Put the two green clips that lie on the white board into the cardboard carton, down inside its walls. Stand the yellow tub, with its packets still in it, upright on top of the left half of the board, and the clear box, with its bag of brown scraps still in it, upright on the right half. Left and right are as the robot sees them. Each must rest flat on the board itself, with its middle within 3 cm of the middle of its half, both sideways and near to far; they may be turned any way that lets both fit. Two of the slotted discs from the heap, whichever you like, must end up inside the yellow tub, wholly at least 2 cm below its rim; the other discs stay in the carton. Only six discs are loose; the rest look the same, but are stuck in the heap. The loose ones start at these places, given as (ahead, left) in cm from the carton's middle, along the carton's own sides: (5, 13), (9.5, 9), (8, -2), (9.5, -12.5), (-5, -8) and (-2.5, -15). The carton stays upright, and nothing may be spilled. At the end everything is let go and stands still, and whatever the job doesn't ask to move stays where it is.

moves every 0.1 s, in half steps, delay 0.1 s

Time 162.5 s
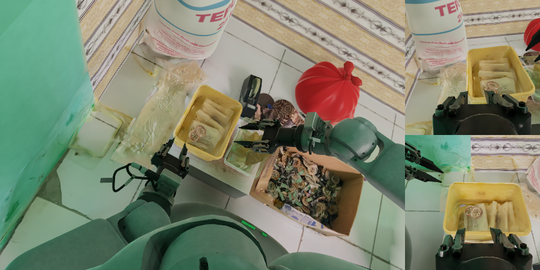C567 R581691317442578523537501593046e679601235 L539692310531557576591506458030e446604214

done
